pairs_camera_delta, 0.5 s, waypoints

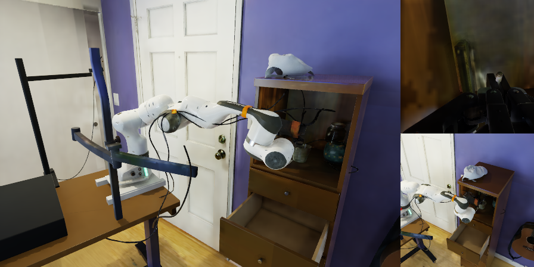R 423 2 1080, 48 -27 83, 87 27 -42, 5. Camera 77, 0 -95 -31

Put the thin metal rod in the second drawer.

position x=-27 y=+1 z=-12 rotation rx=-0.6 ry=-1.3 rz=-1.0 grip=-4
